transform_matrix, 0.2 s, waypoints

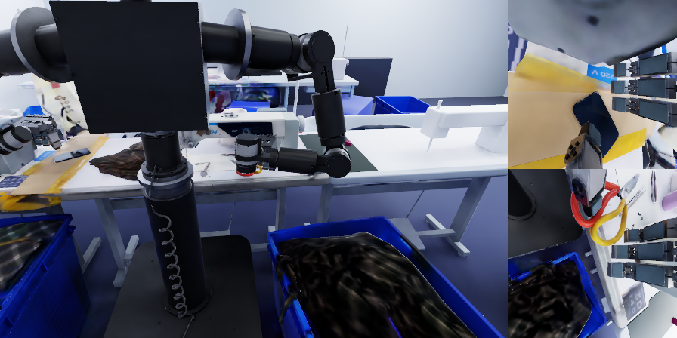R 182 -294 59, -7 6 -100, -53 85 9, 35, tips -109 -57 137, -127 -132 129, -82 -127 126, -52 -136 120. L 473 623 76, 3 0 -100, 72 69 2, 49, tips -110 62 134, -112 118 134, -87 136 134, -65 157 127. Camera -812 -185 621, 87 -10 -49, -11 -99 0
right matrix: -0.847 -0.526 -0.071 0.182 -0.530 0.846 0.059 -0.294 0.029 0.088 -0.996 0.059; gripper: 0.035; thumb: -0.109 -0.057 0.137; index: -0.127 -0.132 0.129; middle: -0.082 -0.127 0.126; ring: -0.052 -0.136 0.120
left matrix: -0.692 0.722 0.033 0.473 0.722 0.692 0.000 0.623 -0.022 0.024 -0.999 0.076; gripper: 0.049; thumb: -0.110 0.062 0.134; index: -0.112 0.118 0.134; middle: -0.087 0.136 0.134; ring: -0.065 0.157 0.127

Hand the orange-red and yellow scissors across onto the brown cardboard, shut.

right matrix: -0.774 -0.618 -0.135 0.179 -0.631 0.771 0.087 -0.253 0.051 0.153 -0.987 0.064; gripper: 0.033; thumb: -0.110 -0.057 0.137; index: -0.127 -0.133 0.129; middle: -0.082 -0.127 0.127
left matrix: -0.692 0.722 0.028 0.469 0.722 0.692 -0.002 0.621 -0.021 0.019 -1.000 0.071; gripper: 0.048; index: -0.112 0.117 0.134
